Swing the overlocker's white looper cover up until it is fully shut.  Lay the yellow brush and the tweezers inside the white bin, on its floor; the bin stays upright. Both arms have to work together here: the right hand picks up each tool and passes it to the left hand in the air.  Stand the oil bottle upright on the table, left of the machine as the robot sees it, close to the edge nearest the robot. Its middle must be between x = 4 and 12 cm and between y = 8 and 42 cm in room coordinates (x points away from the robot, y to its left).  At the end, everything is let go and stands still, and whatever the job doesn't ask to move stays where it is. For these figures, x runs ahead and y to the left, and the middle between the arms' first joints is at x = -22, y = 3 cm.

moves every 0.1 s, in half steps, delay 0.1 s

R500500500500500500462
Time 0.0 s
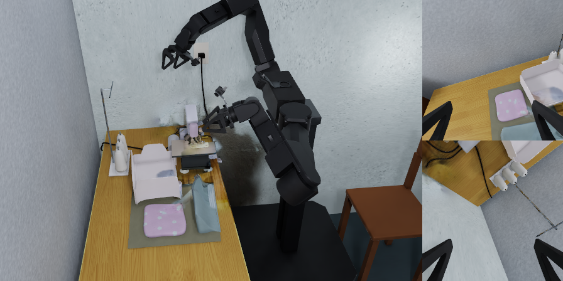C534 R449687673447584491459465416099e537620710 L489684551407536489501531595099e569695496

R502502498500500500462
R502502498500500500477
hold
hold
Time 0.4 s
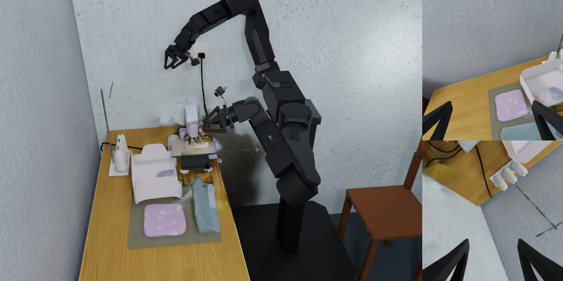C534 R449687673447584491459465416060e537620710 L489684551407536489501531595099e569695496

hold
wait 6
R498508504e496500498
R489528509506498501500e485502488
R480562522514500499500e470504477
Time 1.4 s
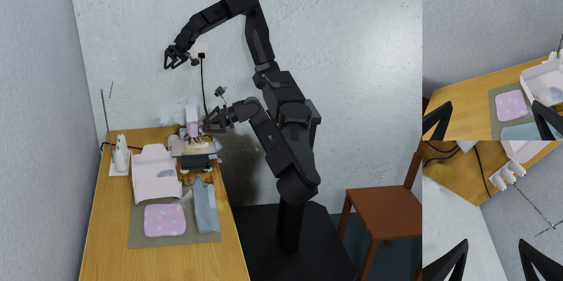C534 R449687673446584490460464416061e536620709 L489684551407536489501531595099e569695496

R475594532520498498500e454508461
R476628542526496497500e437514447
R486644555529496495500e431520443
R502652561529494493500e426526438
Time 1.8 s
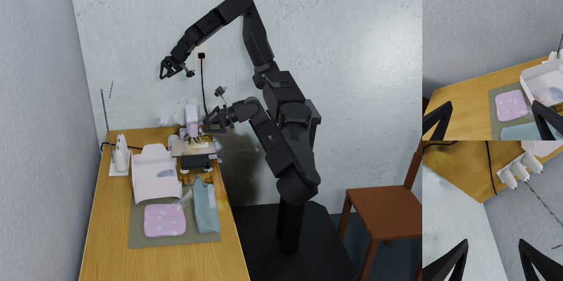C534 R442704678444583498462472412061e528622703 L489684551407536489501531595099e569695496

R516656564527492491500e422534434
R535654570527490489500e420542432
R551646572525490488500e422548432
R565632571519492488500e426554434
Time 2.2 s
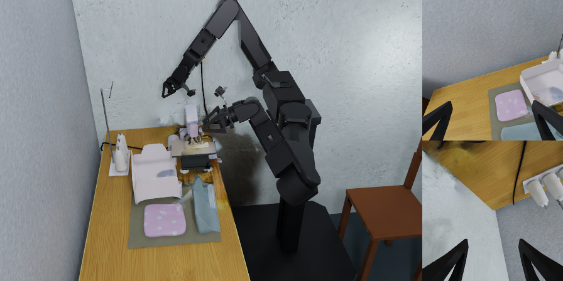C534 R443732690444582508467486406061e514628691 L489684551407536489501531595099e569695496

R576614566517494488500e432558437
R580594564515496487500e440558442
R577576552511496487500e447556446
R572558547511498489500e456552453
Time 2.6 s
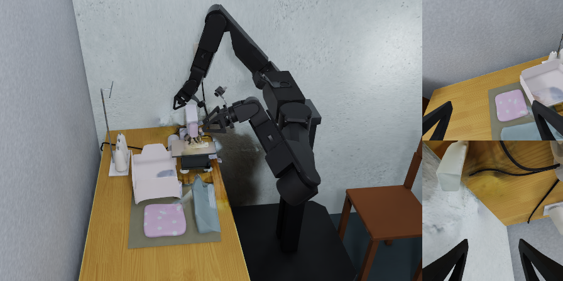C534 R455752701446584512471495405061e501638679 L489684551407536489501531595099e569695496

R561542536509498491500e466544462
R550530525507498491500e475534471
R533518515505498492500e486522480
R516508506e493512489
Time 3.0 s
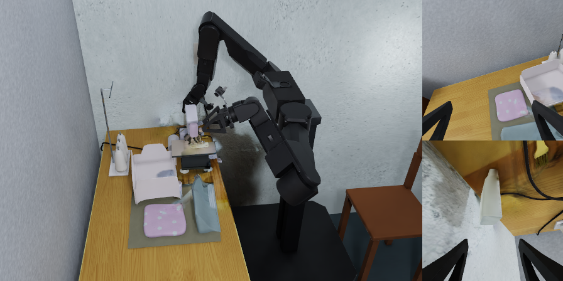C534 R464759707450585515470499405061e495646673 L489684551407536489501531595099e569695496

R506504503
R504504500
R504504500
R504504498
R504504498
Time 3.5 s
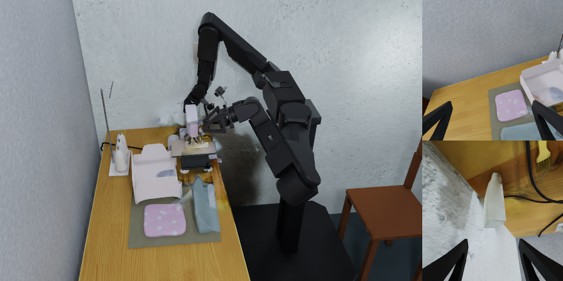C534 R465759708450585515470500404061e494647673 L489684551407536489501531595099e569695496

R504504500
hold
hold
hold
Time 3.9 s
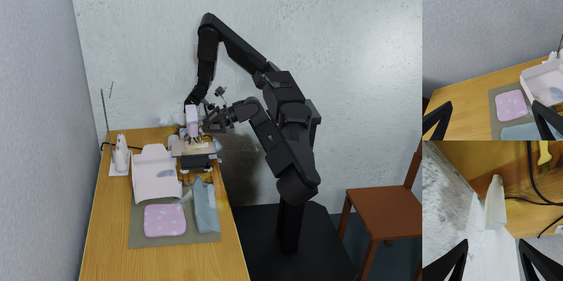C534 R466760708451586515471501404061e493649672 L489684551407536489501531595099e569695496

hold
R498522498e484522498
R498564498e456566496
R500580498e446582493
R498548500e470550495
R486504499
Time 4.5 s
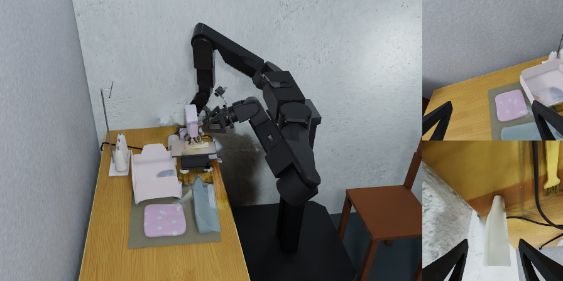C534 R469772708454587515472502404061e487658671 L489684551407536489501531595099e569695496

R478486498499500508500
R480488498499500508500
R482490498
R484490498
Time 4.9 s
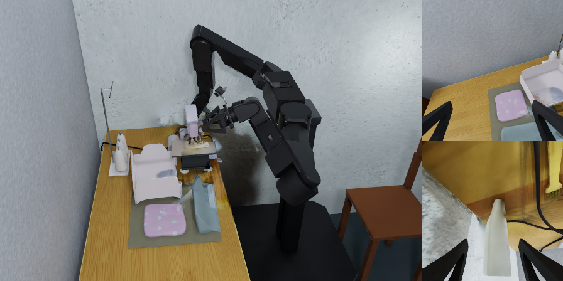C534 R468772708453587515472502404061e486660671 L489684551407536489501531595099e569695496

R488492499
R492494499
hold
hold
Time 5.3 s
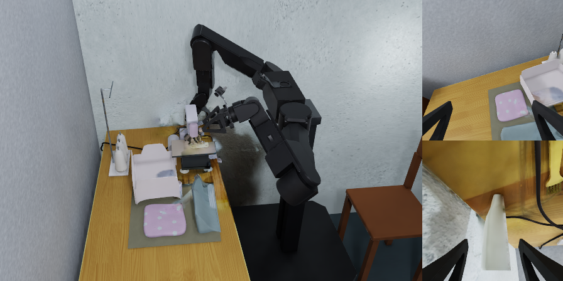C534 R467771708451586515472501404061e486659671 L489684551407536489501531595099e569695496

hold
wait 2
R500500500500500500460
R500502500500500500460
R500502500500500500468
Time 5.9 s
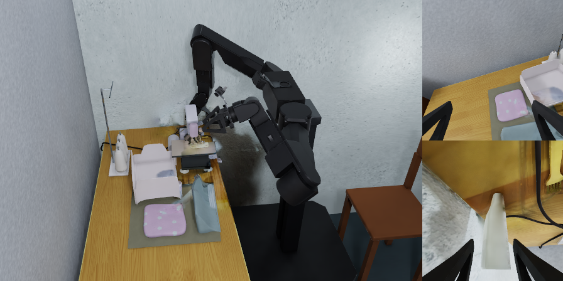C534 R466771708451586515472501404037e486659671 L489684551407536489501531595099e569695496

R500500500500500500489
R500502500500500500491
R500502500500500500491
R502502500500500498491
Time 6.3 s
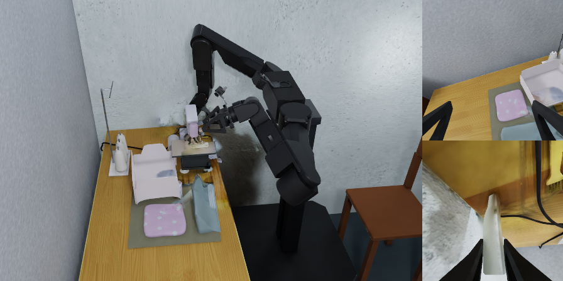C534 R466771708451586515472501404024e487659671 L489684551407536489501531595099e569695496

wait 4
R507480491500496498490 L491526513498510500460
R514462483498490498490 L481552524496518500460
R514444477500486500490e544426525 L483582526495520491460
R521462488500492498490e536438542 L492562517497514492460
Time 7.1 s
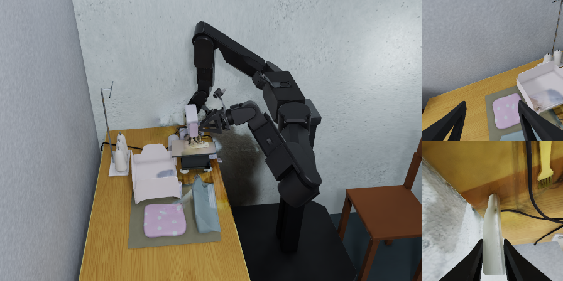C534 R466766706450586514477503403024e489655671 L485688554406533497508533594056e569696496

R527474473492490495490 L490560517497514492460
R539480476497482492490 L483562526494520497468
R545478472499478492490e532456537 L481586526495520491486
R530478481498486496490e533456552 L489562513497512492500
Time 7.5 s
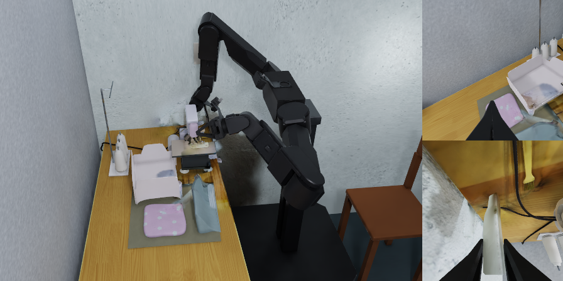C534 R470761702451587509488503401024e495646675 L482699560406533509522536591000e571697496

R527482471492488495490 L491558511497512494500
R537486472497480492490 L488560519496516500500
R542480464499476494490e535462536 L488582521497516494500
R531482475498484496490e533466550 L491560513499510494500
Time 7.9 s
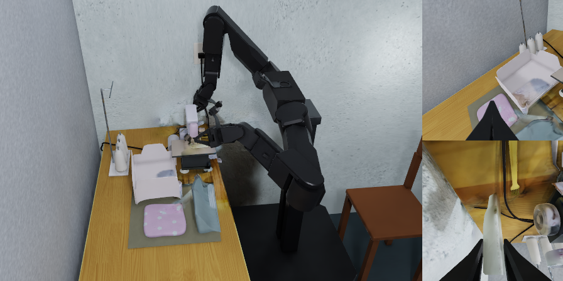C534 R475757697453588503500503400024e500639680 L480710566408534520533538586000e571698496

R530486461490484495490 L497556514501508494500
R536490463497480494490 L502562524504514498500
R541486456499476494490e527478527 L507582531505516494500
R531490467500482496490e522482542 L506562519501508494500
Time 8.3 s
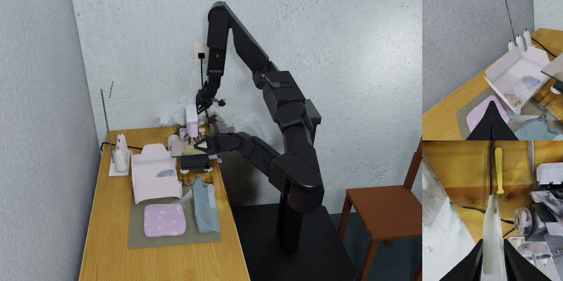C534 R479754691456590496513502401024e505634685 L480720570411534529541537583000e569700496

R530492457492484497490 L512556523504508496500
R537496455496480496490 L519558534510512501500
R541492448498474496490e515490516 L530580537511514493500
R532492461500480496490e513492529 L523558528507510495500
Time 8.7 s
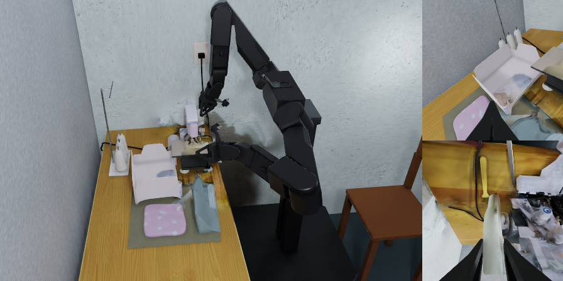C534 R484753683458590490525501403024e508632688 L482731575412532536546534582000e567703496

R531494453494482497490 L529550529508506497500
R533498451496480498490 L537550536514508499500
R542500442498474496490e498500500 L549570547515512493500
R534502459502478496490e496504516 L535548532509506495500
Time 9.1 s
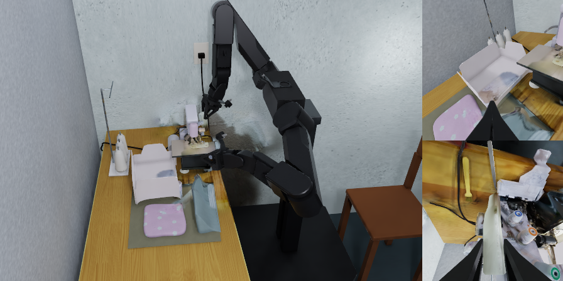C534 R488751674460590484538501407024e510631689 L487740580414528542550529582000e565707496

R537504453497480494490 L539548532513506493500
R539506450497478494490 L543544534516508500500
R542506442498474496490e487510489 L554564542517508494500
R536506459500480496490e483514506 L537546530513504495500
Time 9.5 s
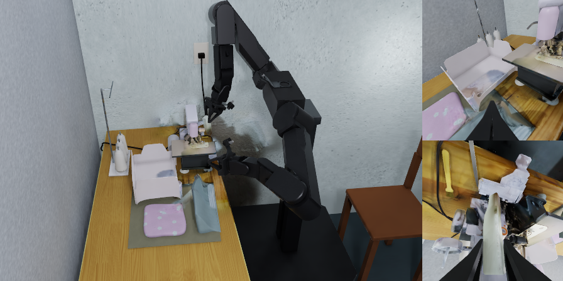C534 R493751664462590478550500414024e510631687 L494749585415523548553522582000e562713497

R539506454497482492490 L539548532513506495500
R537504453499480494490 L541546530514506499500
R540504444500474496490e484514482 L551566537517506494500
R534508461502480496490e476520504 L534550524510504497500
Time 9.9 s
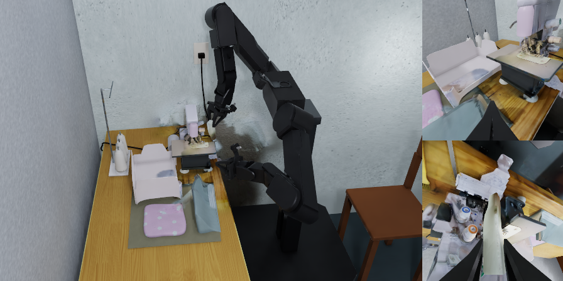C534 R497751654467590473562500422024e508632684 L501756592417517554556514582000e560722499

R535508455497482494490 L536552524511504495500
R533506453498480496490 L540552526514504499500
R534504443498476496490e480520478 L551568537515506493500
R526508458500482496490e472526499 L534552526509504495500
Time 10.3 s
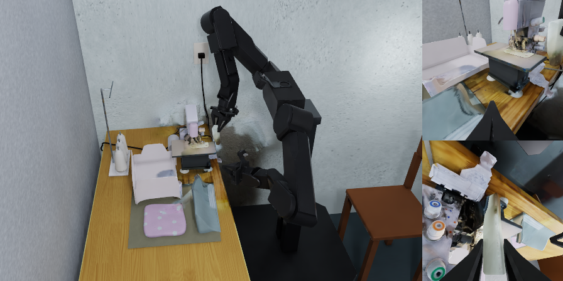C534 R503751644472591469573499431024e505635681 L509764597419511557558505581000e560731501

R517508449494484497490 L532548523510504499500
R514508443496480500490 L537552528512504501500e516556522
R515508433496474502490e473532473 L551570537513506495500e519568528
R513510451498482502490e464538494 L534550526510502497500
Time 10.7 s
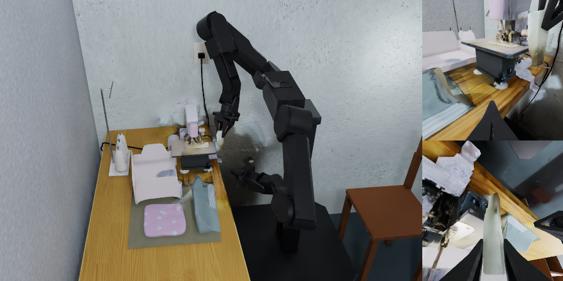C534 R507753634477591465581498441024e501639677 L516773602421506561561498579000e561741505

R509512449494486497490 L521544526508500501500
R502514444494480501490 L526548537510500503500
R497516431493478505490e446568497 L535562548512502501500
R507518454496486498490e449566509 L529546533506502499500
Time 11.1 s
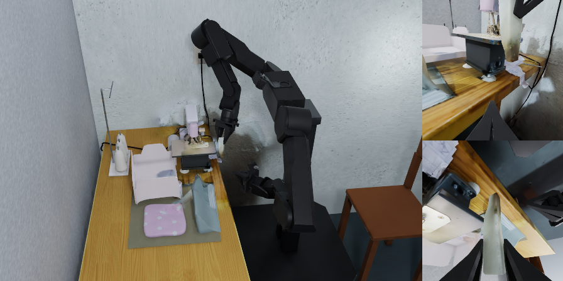C534 R507755624479590461588500453024e495646674 L520781608421499561561493579000e563752510

R505518452492488497490 L519548534502498498500
R485516448493484505490 L515546548506496505500
R480522436493484505490e456576502 L520558564508496503500
R494522461496492500490e463568504 L516540544
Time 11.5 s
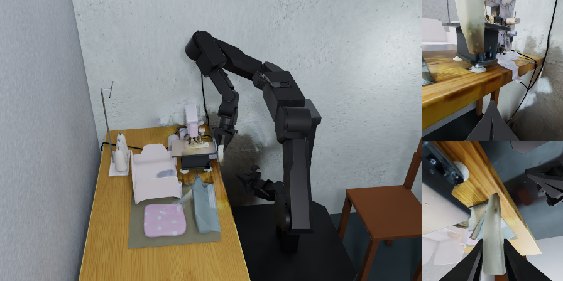C534 R506758614483588456593500464024e487657674 L523789616420494559560490580000e564763518

R496520459494492499490 L504536539498496502500
R485520452493486505490 L493536546497490506500
R482526438492486503490 L493542568499490506500
R496538463498490500490 L488536575499488506500
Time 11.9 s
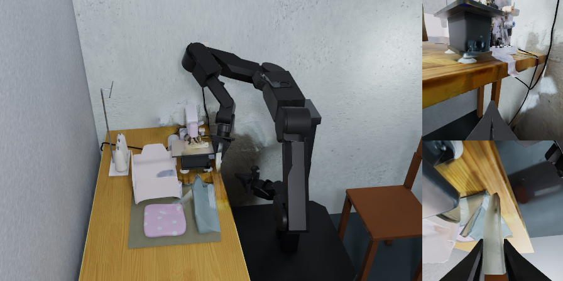C534 R504762604485586452596502473024e481669674 L523796625417492555556491583000e564773530

R496534479 L478536562495486508500
R499530490498498500490 L476532556495486508500
R501522492 L484522537496492504500
R500516498 L487518529496494504500
